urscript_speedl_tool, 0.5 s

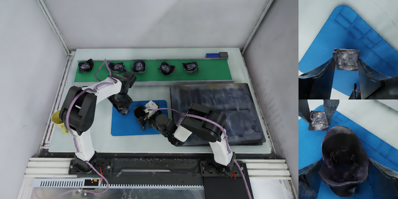R -48 922 441, -66 25 71, 73 -1 69, 76. L -158 914 474, -23 96 14, 75 8 66, 39. Camera 950, -2 86 50, 100 2 0

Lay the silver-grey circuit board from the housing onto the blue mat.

speedl(in_tool([0.000, 0.000, 0.000, 0.00, 0.00, 0.00]), a=5) # right
rq_move(69) # right
speedl(in_tool([-0.006, 0.000, 0.018, 0.03, -0.02, 0.01]), a=5) # left
rq_move(171) # left
